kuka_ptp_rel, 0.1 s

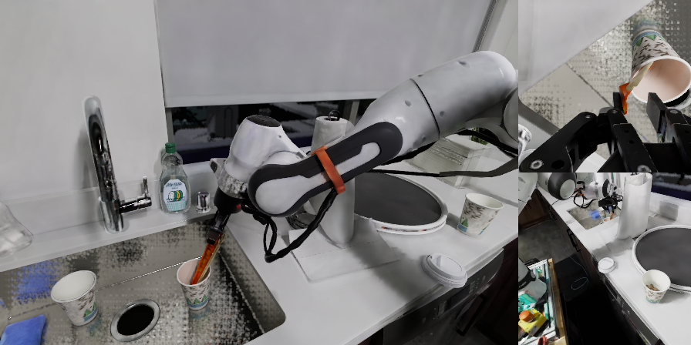R joints 6 57 36 -80 -37 146 -9, 667 454 31, 21 27 -94, -85 52 -4, 30. Camera 140 560 468, 83 -36 -42, -37 -93 5

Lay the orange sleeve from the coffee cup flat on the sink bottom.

PTP_REL {A1 -0.22, A2 0.07, A3 0.35, A4 0.09, A5 0.44, A6 -0.34, A7 -0.35}
GRIP(0.0)
